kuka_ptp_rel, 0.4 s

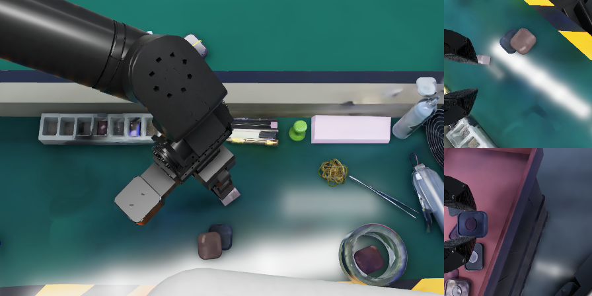R joints -3 -59 92 -69 41 21 15, -19 -538 -247, -2 -27 -96, 77 61 -18, 37. L joints -102 41 -129 -115 -35 -30 -49, 313 134 75, 0 -3 -100, 42 91 -3, 36. Camera 141 47 864, 28 10 -95, 34 -94 0

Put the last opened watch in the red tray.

R: PTP_REL {A1 -0.34, A2 10.03, A3 0.02, A4 17.69, A5 -1.70, A6 -6.15, A7 -4.58}
R: GRIP(24.1)
L: PTP_REL {A1 5.63, A2 -8.39, A3 2.02, A4 6.97, A5 -3.24, A6 -2.58, A7 0.62}
L: GRIP(30.7)
